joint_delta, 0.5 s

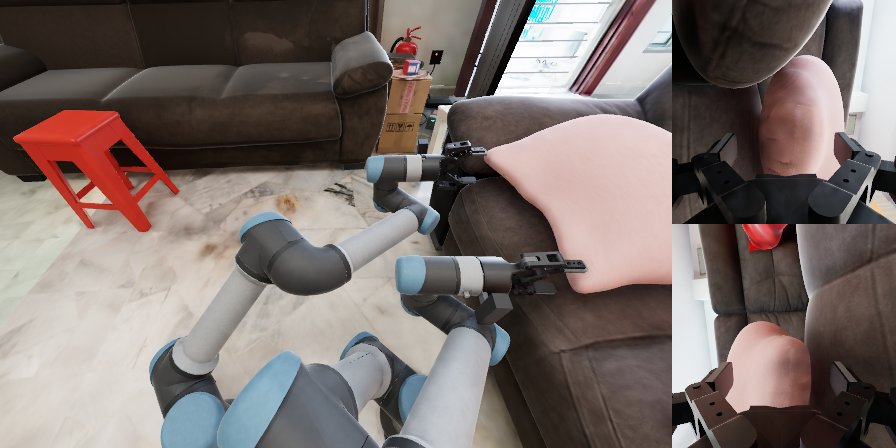R joints -226 -120 147 -215 -143 89, 144 -489 497, -16 -98 9, 8 -10 -99, 85. L joints -233 -38 48 -197 -136 -94, 488 -480 506, -17 -98 9, -2 9 100, 85. Camera -70 -55 914, 68 -4 -74, -7 -100 -1

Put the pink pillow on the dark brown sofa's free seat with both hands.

R518488508510488506501 L506488522484493499501
